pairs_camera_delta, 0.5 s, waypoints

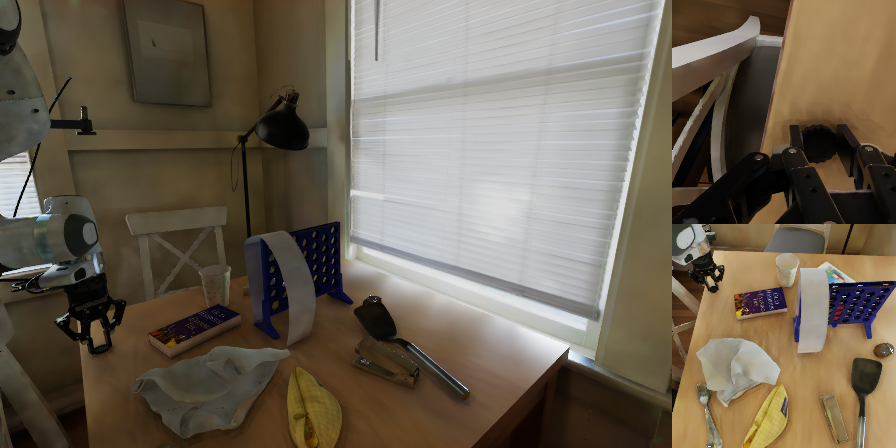R -551 281 783, 9 98 16, 63 -18 76, 31. Camera 461, -1 -97 -23

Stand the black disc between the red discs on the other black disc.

position x=+0 y=-11 z=-5 rotation rx=-0.1 ry=+0.0 rz=+0.0 grip=-31
